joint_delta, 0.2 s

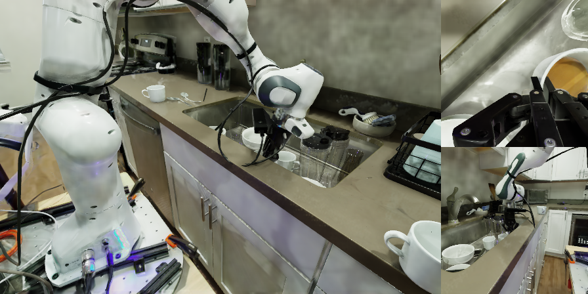R joints 8 20 -24 -122 24 125 11, 496 -99 -83, -17 25 -95, 68 73 7, 8. Camera -21 -494 349, 55 67 -50, 77 -63 0

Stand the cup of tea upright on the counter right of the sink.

R493450478539448411501492
